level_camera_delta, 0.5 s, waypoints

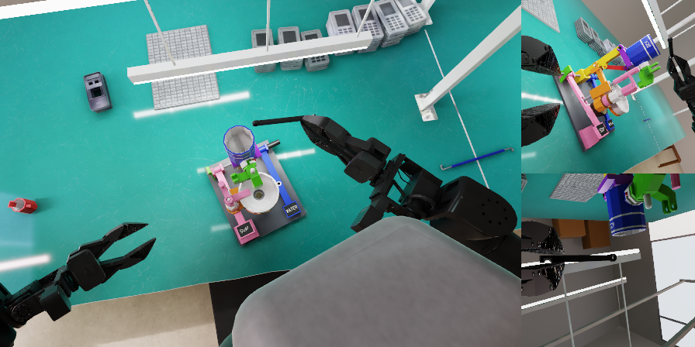R 92 537 258, -81 -5 58, 10 -99 6, 9. L -267 710 53, 79 28 54, 37 48 -79, 36. Camera 861, 0 96 27, 100 0 0

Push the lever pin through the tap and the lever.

R448512434526468471491 L500500500500500500501
